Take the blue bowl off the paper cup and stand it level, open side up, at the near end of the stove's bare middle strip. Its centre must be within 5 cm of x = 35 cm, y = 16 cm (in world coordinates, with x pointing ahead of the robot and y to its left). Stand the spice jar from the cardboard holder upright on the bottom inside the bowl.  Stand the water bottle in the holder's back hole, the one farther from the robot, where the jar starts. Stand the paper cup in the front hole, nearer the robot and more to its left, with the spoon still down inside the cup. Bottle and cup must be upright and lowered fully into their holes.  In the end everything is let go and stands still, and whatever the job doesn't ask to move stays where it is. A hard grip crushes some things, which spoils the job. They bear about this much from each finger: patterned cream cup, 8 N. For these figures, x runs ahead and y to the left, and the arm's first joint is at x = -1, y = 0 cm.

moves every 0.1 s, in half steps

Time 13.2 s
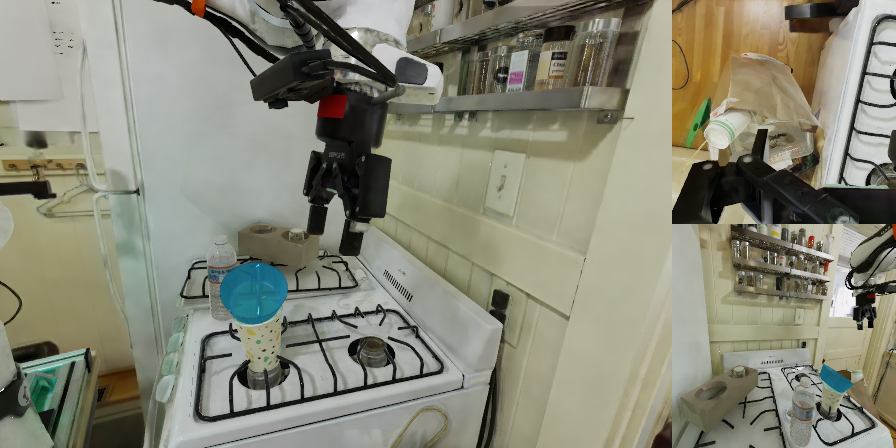C517 R501538339487598485456508590087e391459335

R492502510500500500468
R486502520500502500468
R467506549502504498472
R448506575504506496482
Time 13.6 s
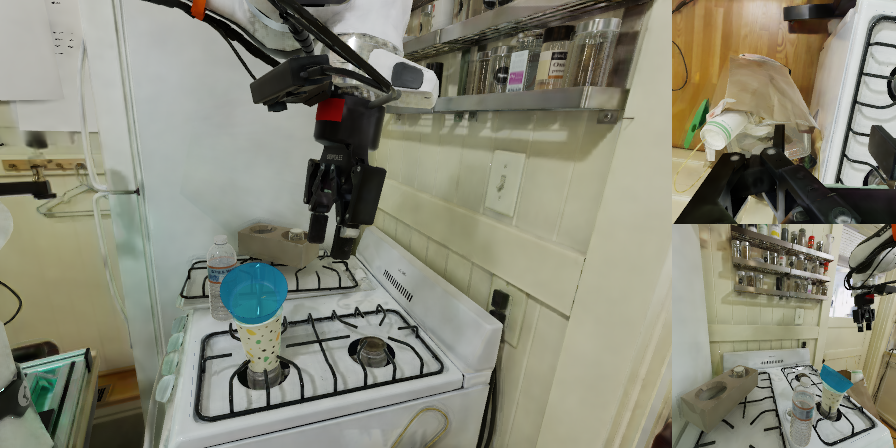C517 R500539340486598484456508590064e391459335

R420508610506508492491
R401508630508510490500
R387510642510512488500
R381512647510512486500
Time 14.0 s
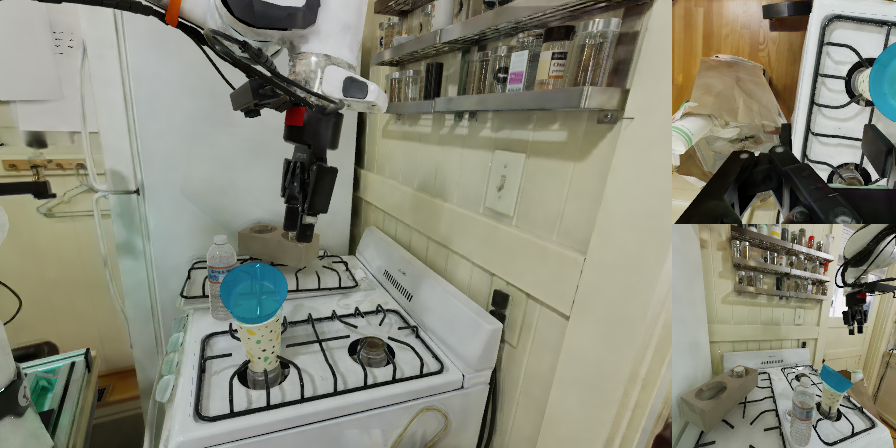C517 R487541361487598487460506591055e382459334

R379514645510512486500
R381516645510514486500
R383518643512514486500
R385518641512514488500
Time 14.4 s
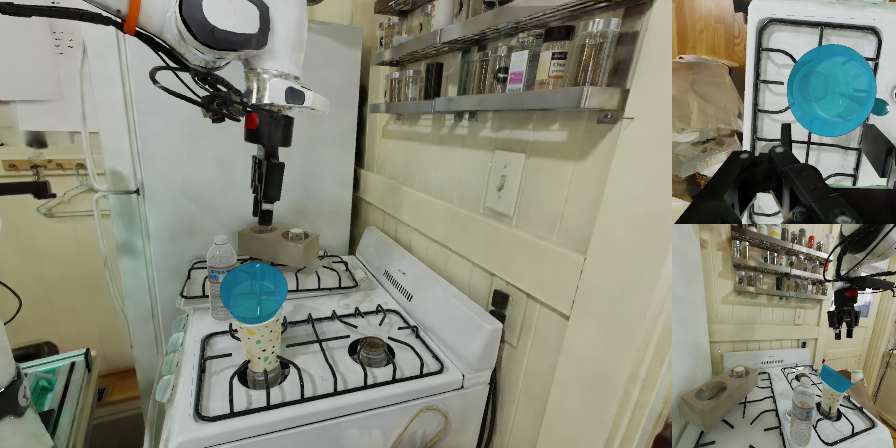C517 R470543384491599492464505593055e372460332

R387520638510514488500
R389520638510514488500
R397528634510514488500
R401532630510514490500
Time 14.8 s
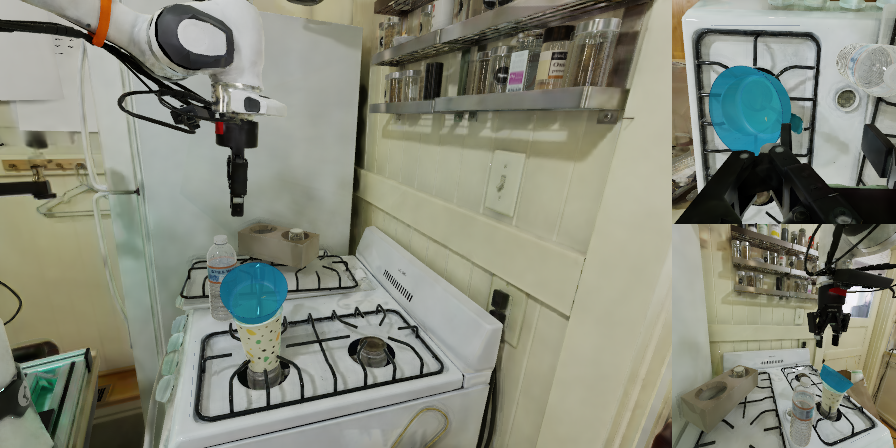C517 R456546404495600495468503595055e367461331

R418536608510514490500
R432534590508512492500
R453528563506510494500
R469520545506508496500
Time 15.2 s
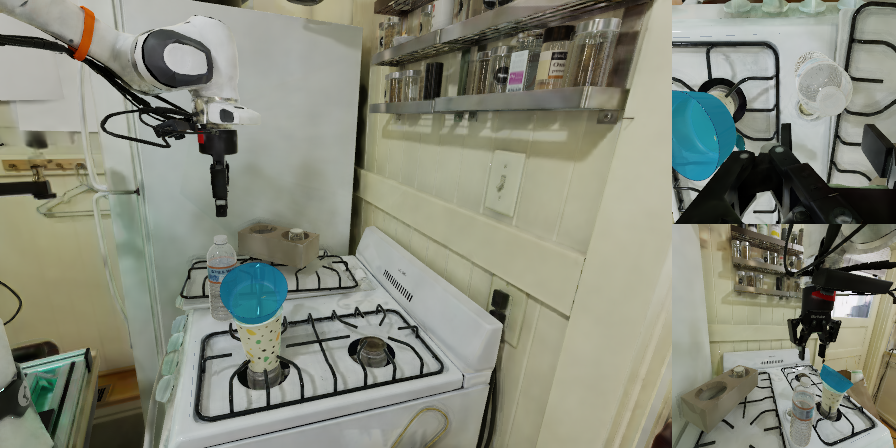C517 R444551419500600498472502596055e365461332

R487512526504506498500
R494508516504506500500
R498506510504504502500
R498504510
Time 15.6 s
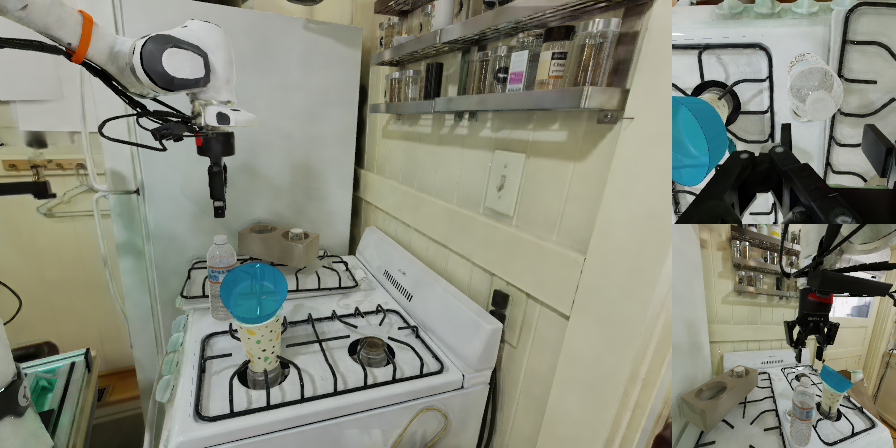C517 R442552421500600499473501596055e365461332

R498504508
R500502508
R500502506
hold
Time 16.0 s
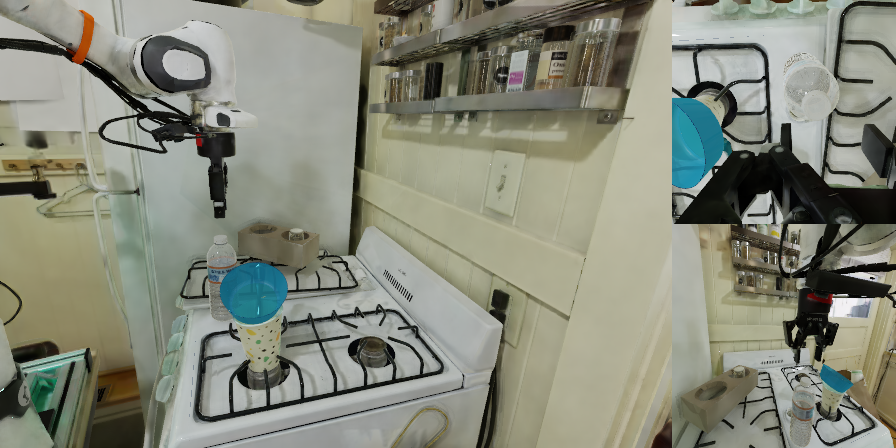C517 R442553422500600500474500597055e366461332

hold
hold
hold
hold
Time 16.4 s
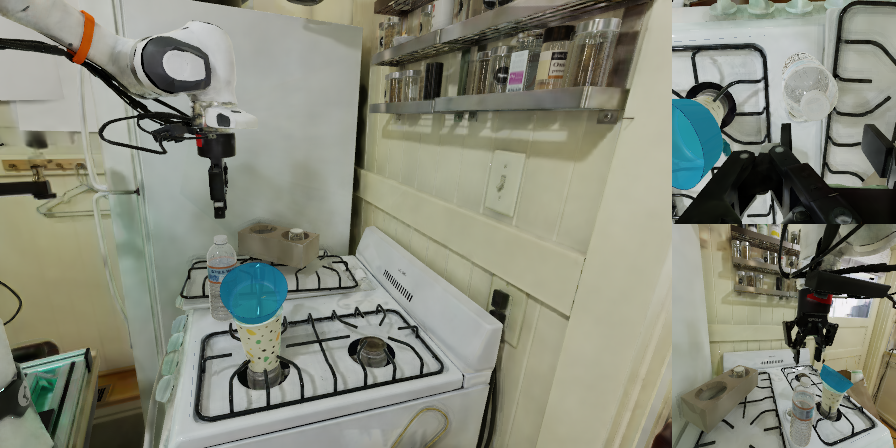C517 R442553422500600500475500597055e366461332

hold
hold
hold
hold
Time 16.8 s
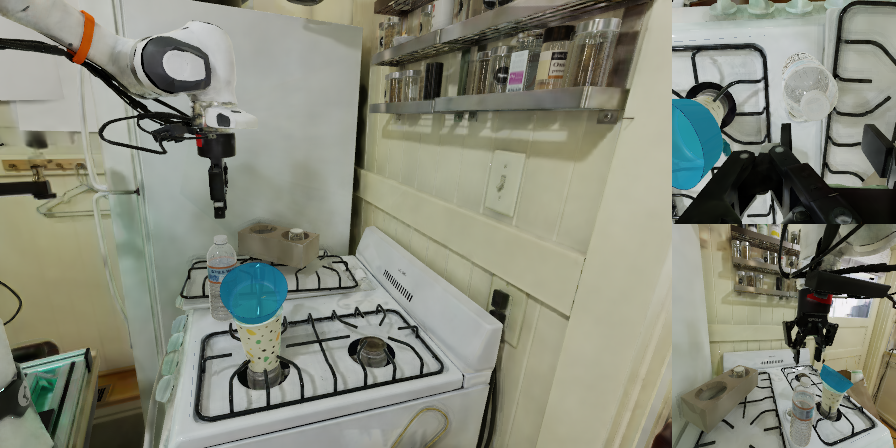C517 R442553422500600500475500597055e366461332

hold
hold
hold
hold
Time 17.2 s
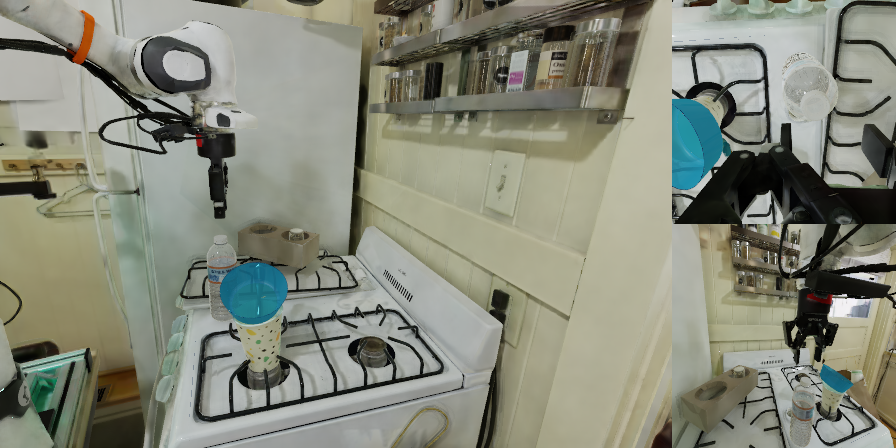C517 R442553422500600500475500597055e366461332

hold
hold
hold
hold
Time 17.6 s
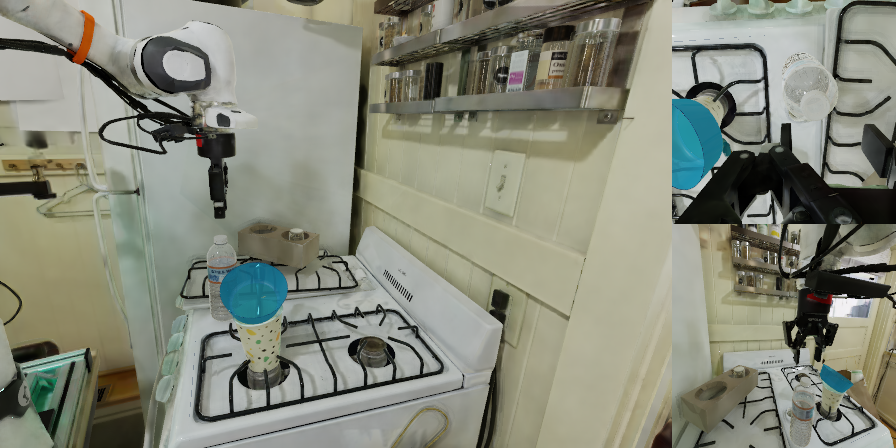C517 R442553422500600500475500597055e366461332

hold
hold
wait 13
R500508500
R500518500
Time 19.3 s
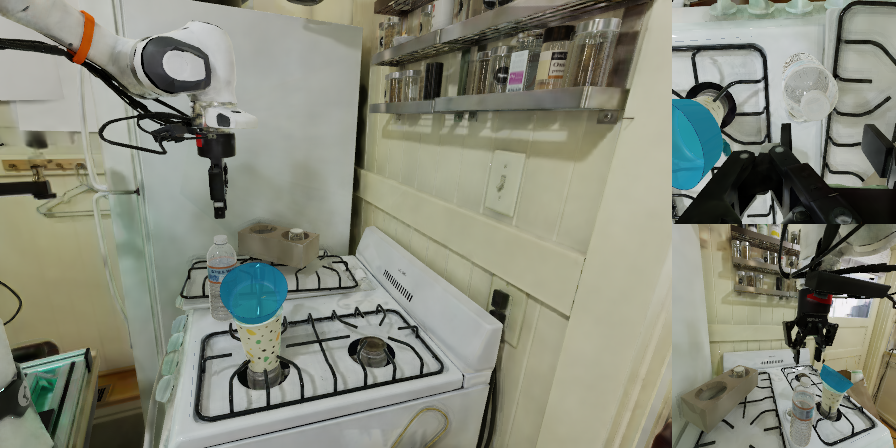C517 R442553422500600500475500597055e366461332

R498540500
R496562500
R494572502
R494576504
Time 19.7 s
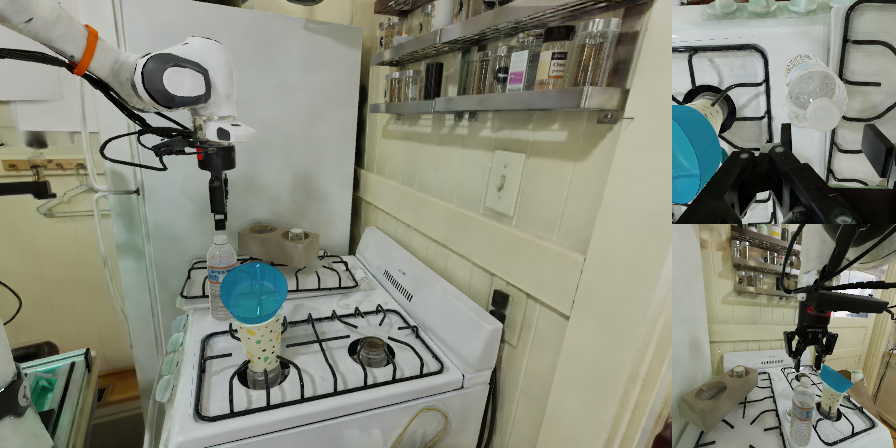C517 R443559421500600500475500597055e366461333

R494564506
R494554508
R494538508
R494526508
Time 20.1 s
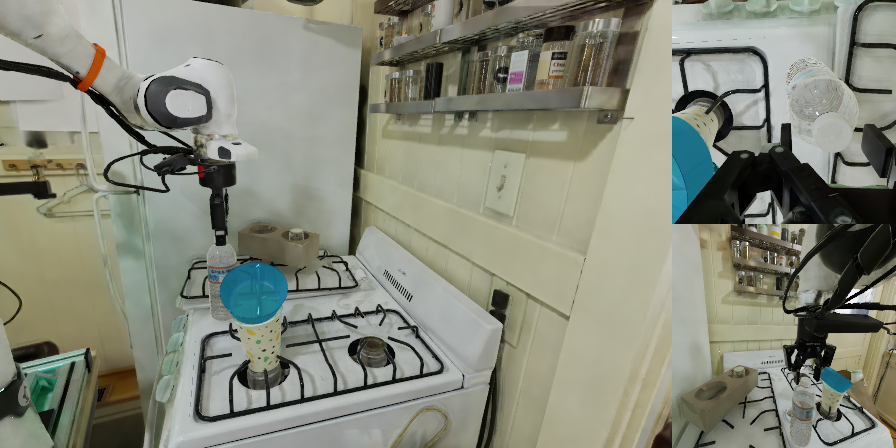C517 R442568421500600500474500597055e369460335

R494516508
R494508508
R494506508
R494504508
R494504508
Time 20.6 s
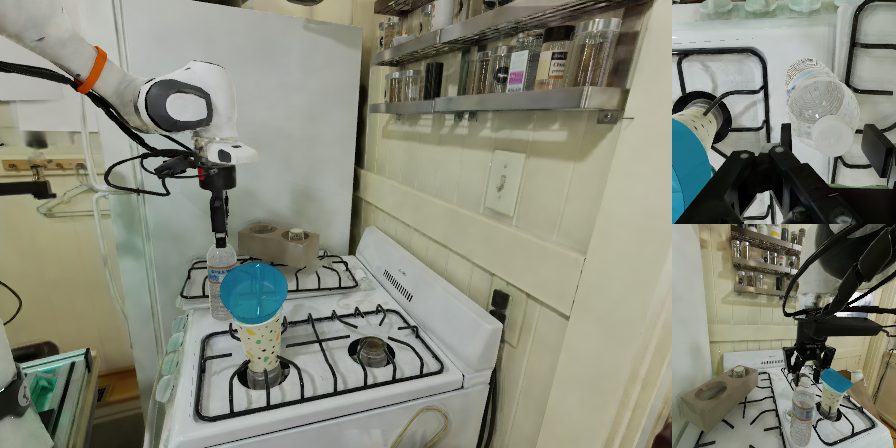C517 R442569421500600500474500597055e369460336

R496504506
R498504504
R498504502
hold
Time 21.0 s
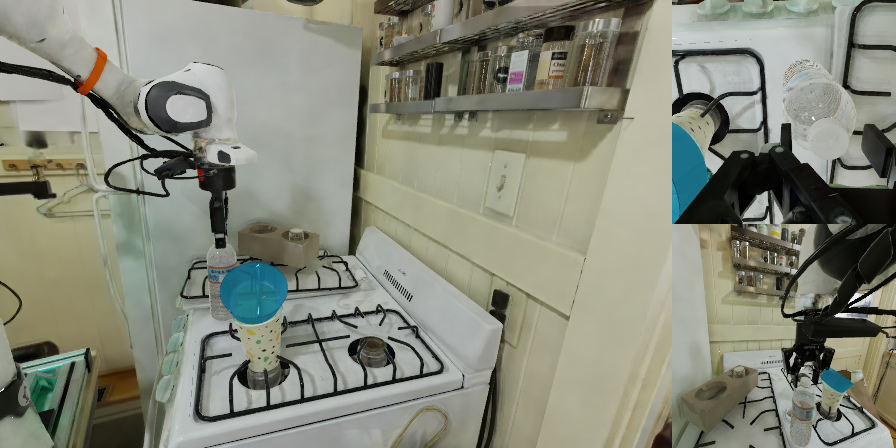C517 R442569422500600500475500597055e370460336

hold
hold
hold
R500498500500500498460
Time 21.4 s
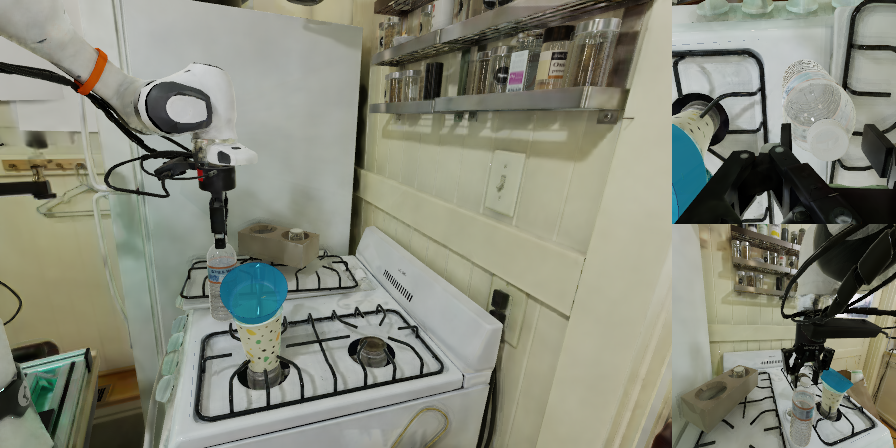C517 R442569422500600500475500597053e370460336

R500498500500500498460
R500498498500500500460
R500498498500500500460
R502498498500500500469
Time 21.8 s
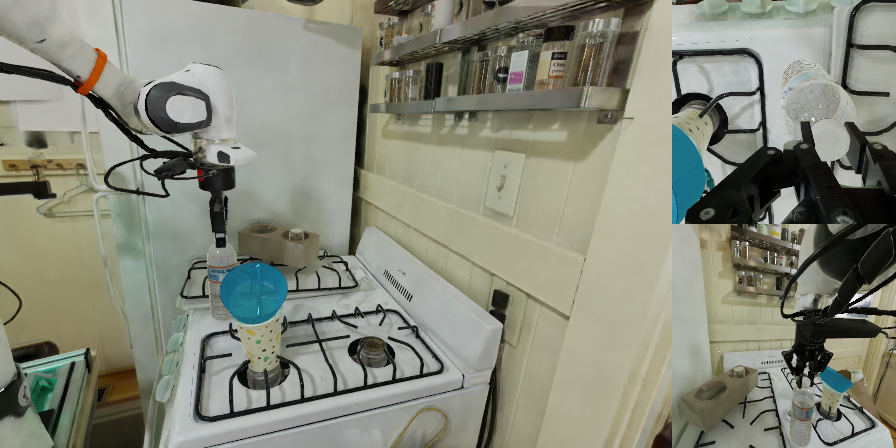C517 R442569422500600500475499597028e370460336

R502498498500500500473
R502500498500500500473
R502498498500500500473
R502500498
R502500498
R502500498
R502498498
R502488498
R502478498
R504450498
R508424500
R530412507
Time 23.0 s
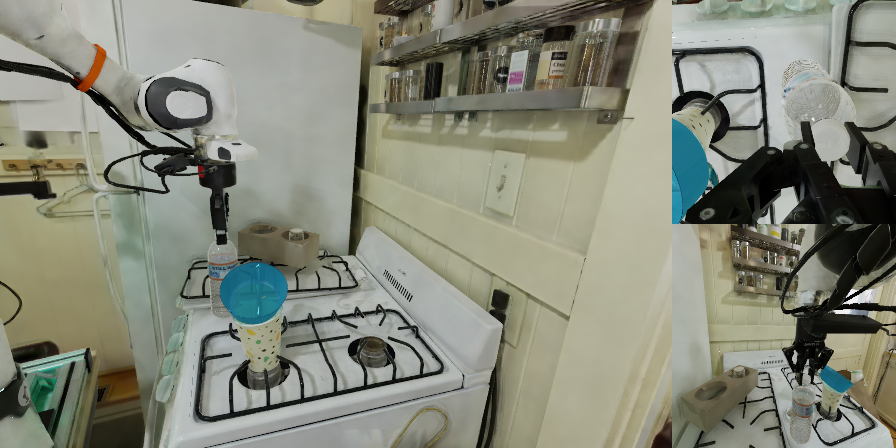C517 R443566422500600501476499597028e369460335

R552410513
R593432522
R627456527496496500490
R653478537494496502490
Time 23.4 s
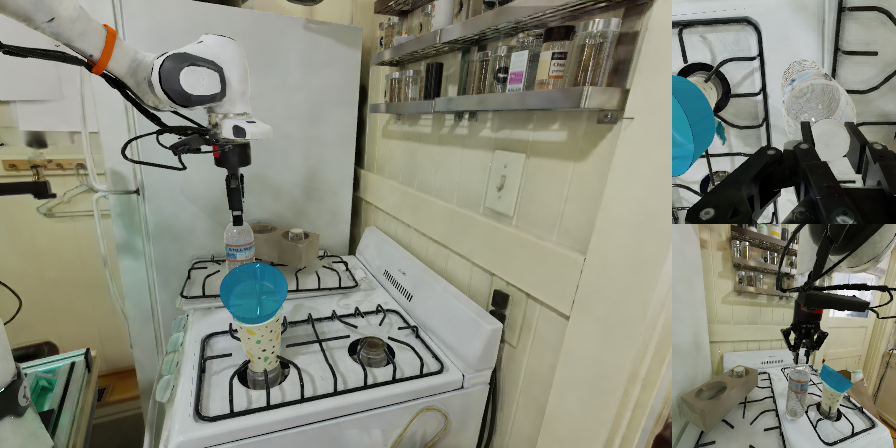C517 R451557424502600503477497597028e371460336

R667492544492494506490
R663498548494494506490
R655500549494494506490
R631512543494494506490
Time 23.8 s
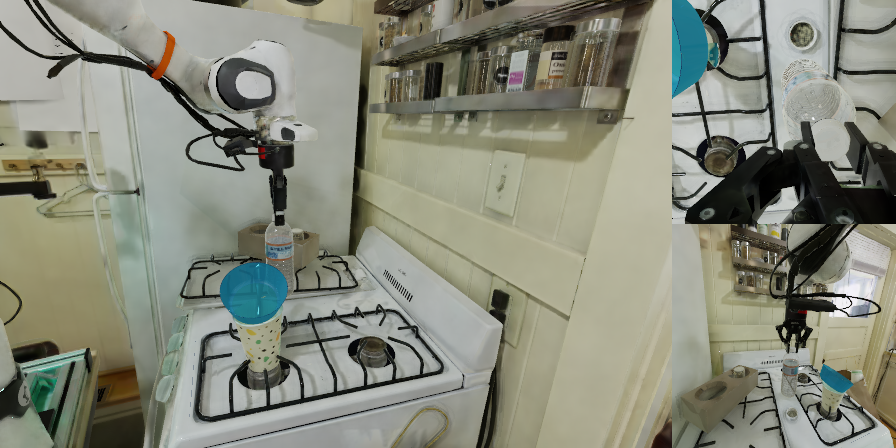C517 R475558430502600503478498597028e390460347

R609522536494494504490
R575534526494494504490
R548540517494492502490
R530538513496492502490
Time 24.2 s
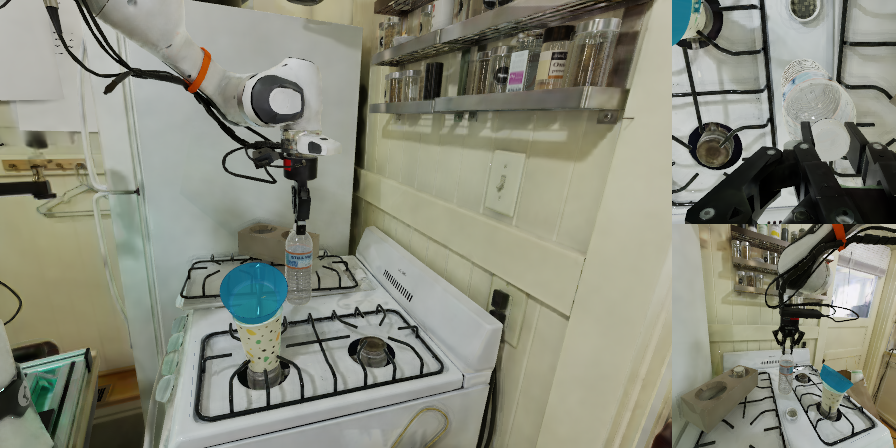C517 R484565433499600501478499597028e401462353

R524532509498494498490
R520522508500494498490
R518514508500494496490
R516504504500494496490
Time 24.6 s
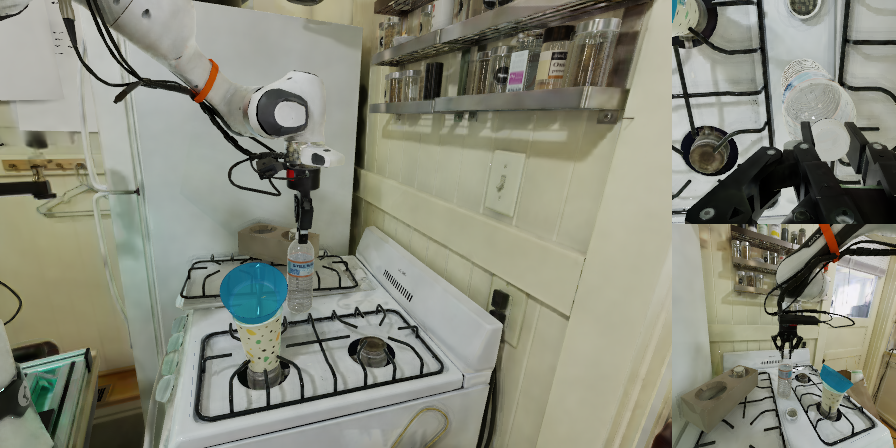C517 R485569434498600501477499597028e404463354

R514498502498494496490
R512498500498494496490
R512498500498494496490
R512498500498494496490
R512498500498494496490
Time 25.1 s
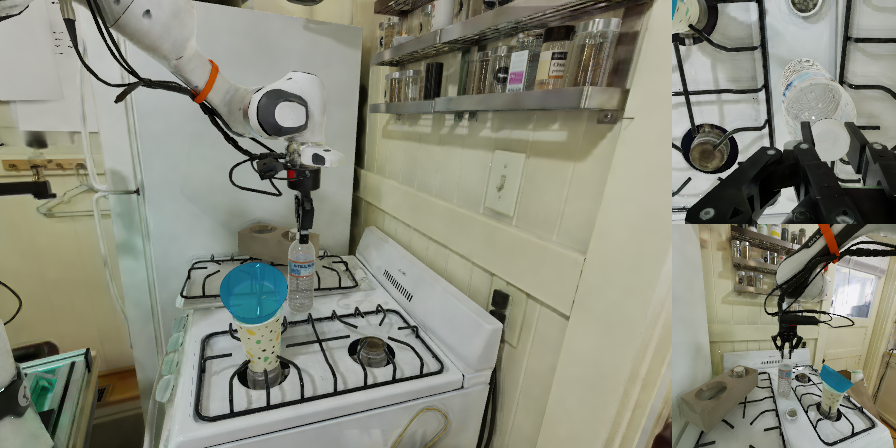C517 R485569433499600500477499597028e404463354

R510498502
R508498504
R506498504
R504498504
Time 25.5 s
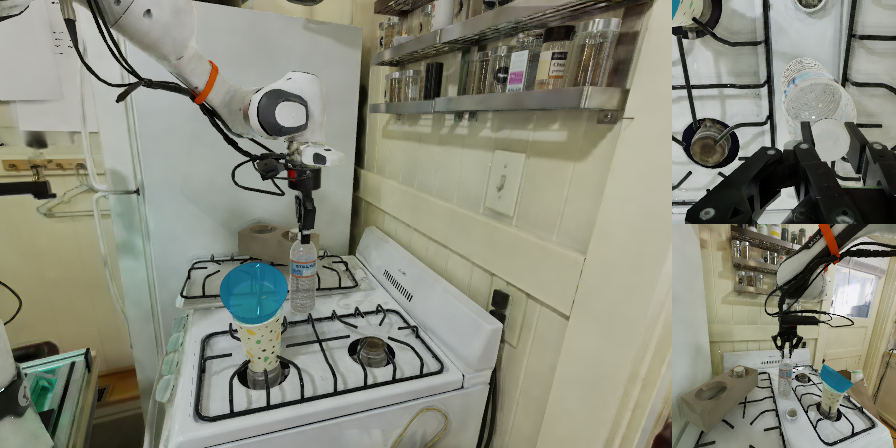C517 R486569433501600500475500597028e404463354

R502498504
R502498504
R502498504
hold
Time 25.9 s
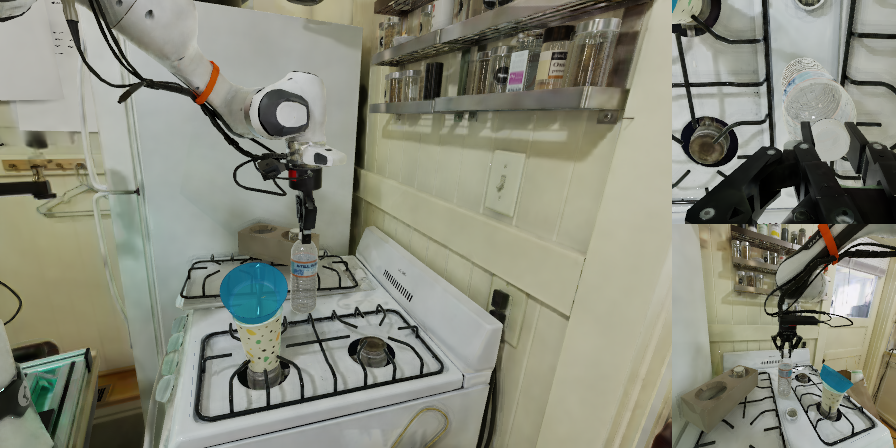C517 R487569434501600500475500597028e405463354

hold
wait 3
R496498498
R496498498
R496498498500500502528
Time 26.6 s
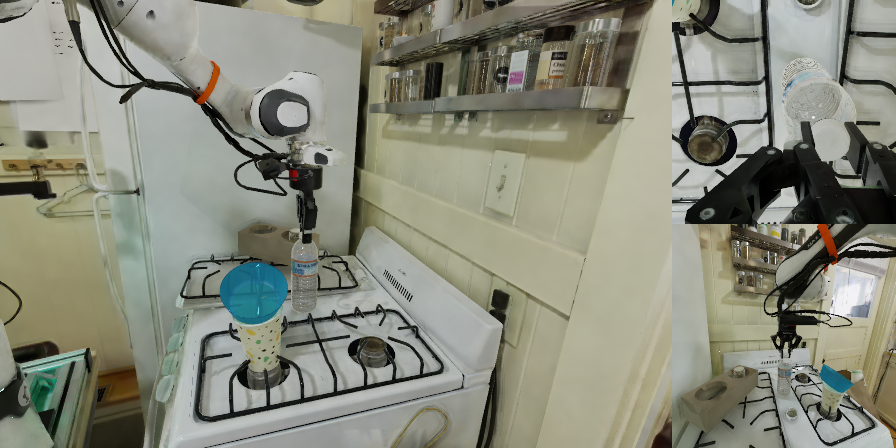C517 R487569434501600500475500597028e405464355

R498498498500500502528
R498498498500500502528
R496502496500500502519
R494506494498500502510
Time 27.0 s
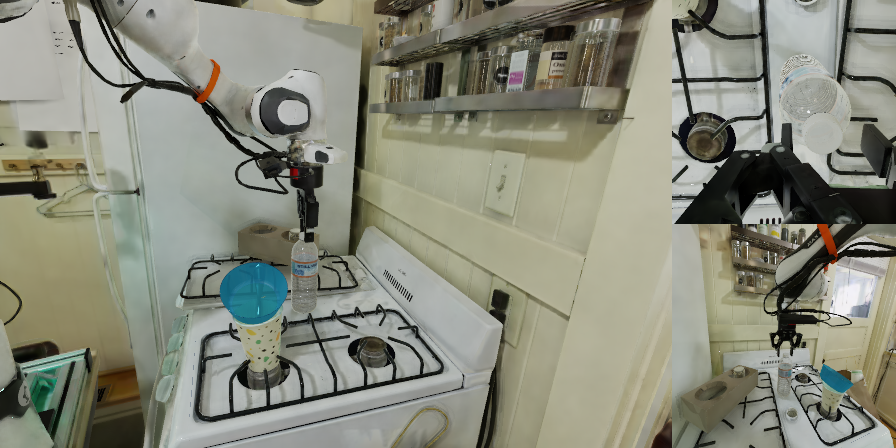C517 R487568435501600501475500597055e405464355

R492506492
R494506494
R496504496
R496504496
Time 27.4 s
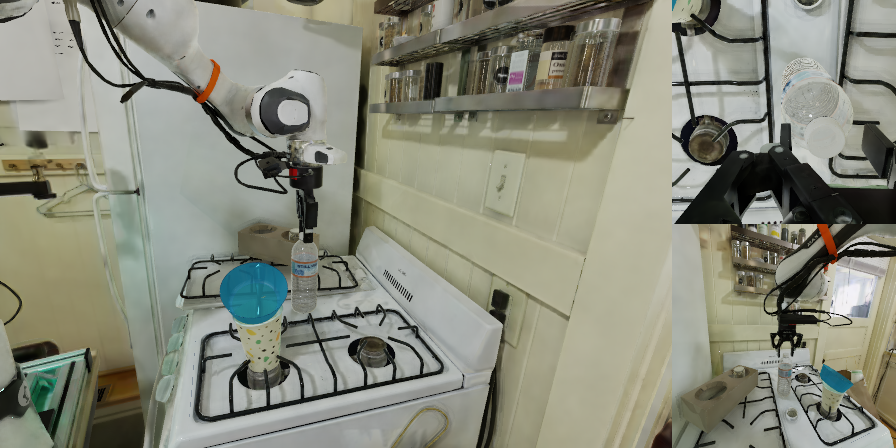C517 R487569434500600500475500597056e405464355

R498504498
R498504498
hold
hold
R500488500
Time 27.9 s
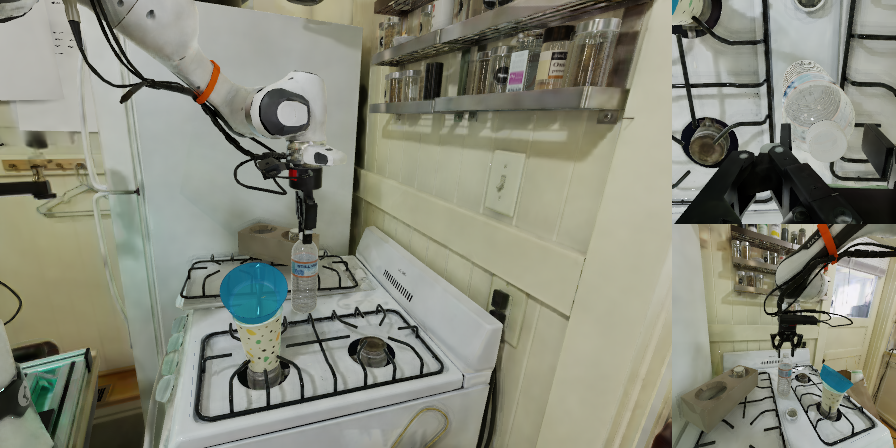C517 R487569434500600499475501597056e405463354

R500474500
R500442500500492500500
R498410498500484500500
R488396484498468498500
R477394470498456498500
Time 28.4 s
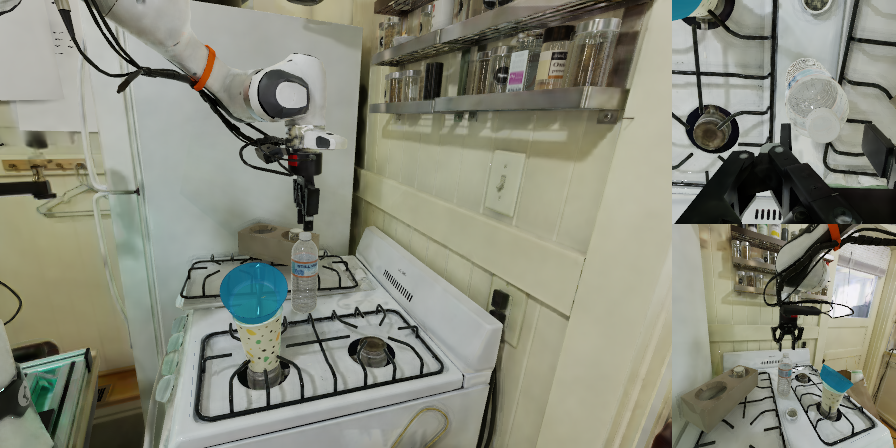C517 R486560432501600498465502593056e401462353

R455424441498444498500
R438452419496436498500
R418480392496432498485
R403496370496432496485
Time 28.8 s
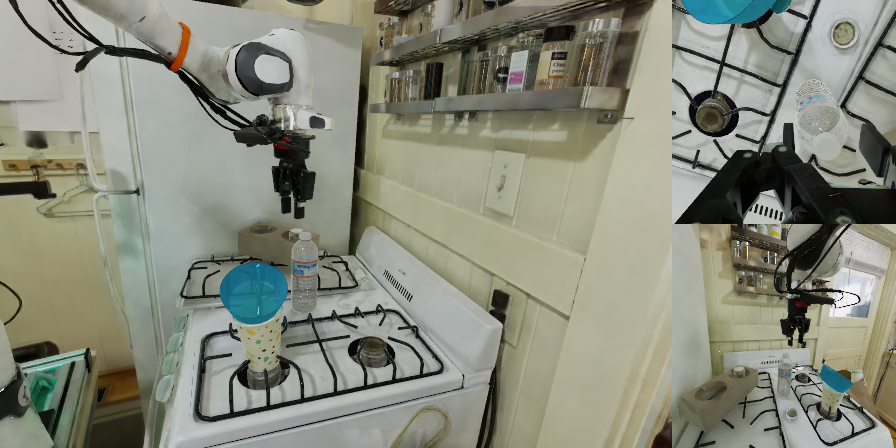C517 R481552425502600496440504580052e392460347

R393502358496432496488
R387502352498432494500
R391512362500432492500
R395524372502432492500
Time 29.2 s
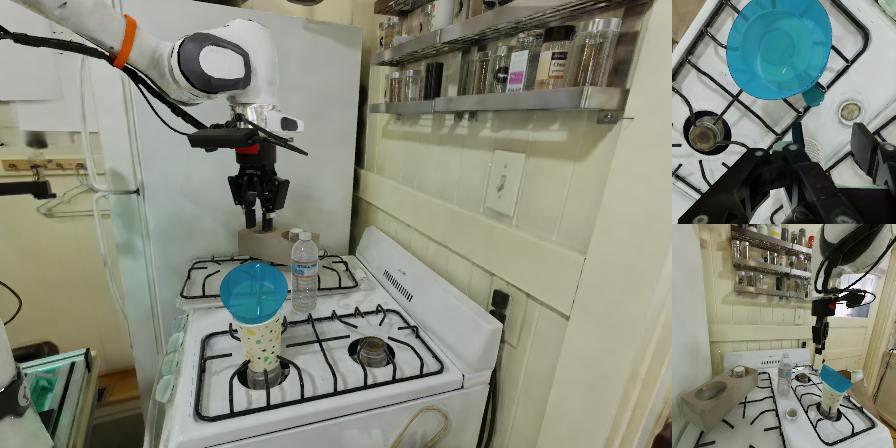C517 R465554402503600492414507550040e371460334

R412534398504440492500
R430542419504446492500
R457536447506460490500
R475528467504470490500
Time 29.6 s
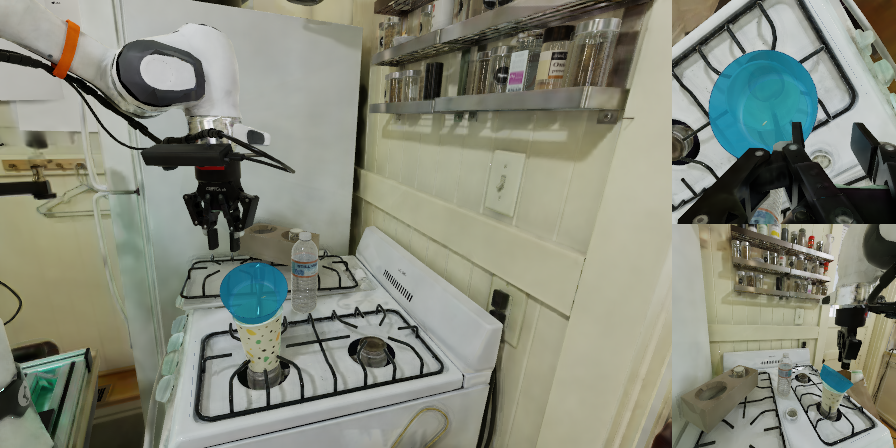C517 R454560389505600492404507527040e358464323

R494516486506480490500
R504504498506488492500
R508498504506494492500
R510496506504496492500
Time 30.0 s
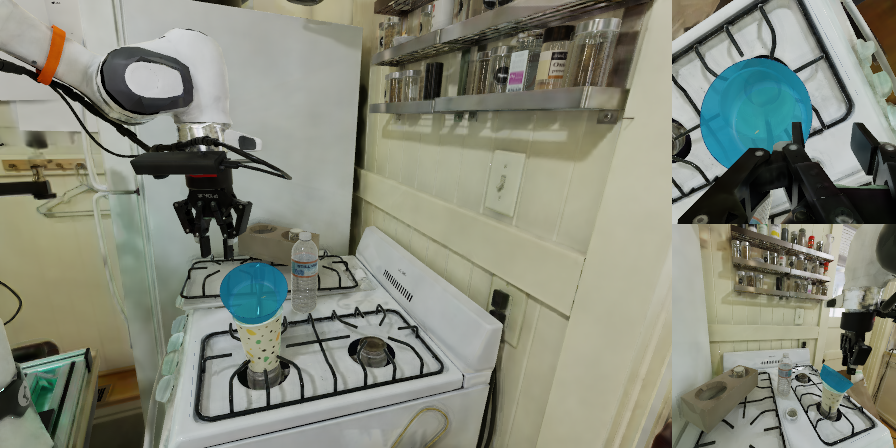C517 R452562387506600493403507522040e355466321

R512496508504498492500
R512496508504498494500
R508496506504498494500
R504496502
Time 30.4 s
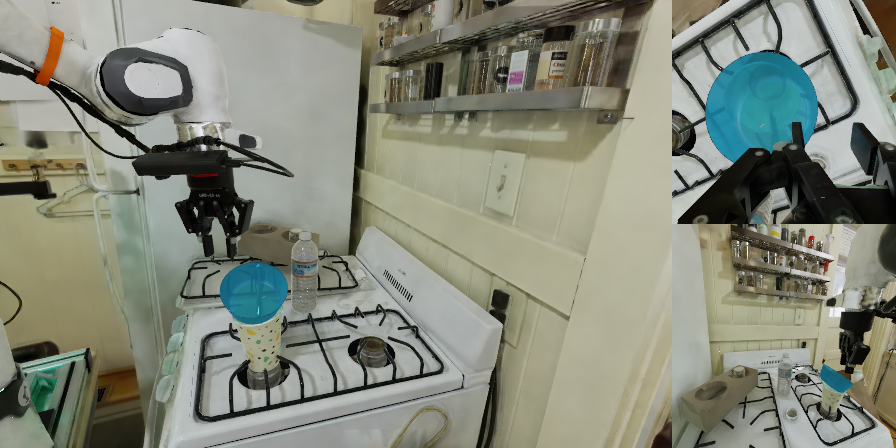C517 R453562388508599494403509521040e355466320

hold
hold
hold
hold
